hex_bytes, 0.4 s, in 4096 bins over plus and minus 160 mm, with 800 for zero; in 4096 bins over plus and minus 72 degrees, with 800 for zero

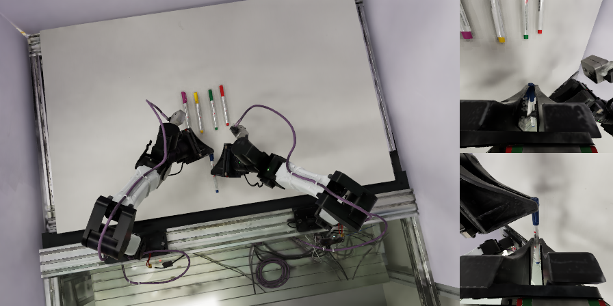R -41 1329 178, -73 66 18, 68 72 10, 9. L -67 1331 242, 63 65 42, 67 -73 14, 13. Camera 1390, 0 99 17, 100 0 0

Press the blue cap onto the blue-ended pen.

6AE8267998107897FCFFF9C88D07847C88CA828FFF
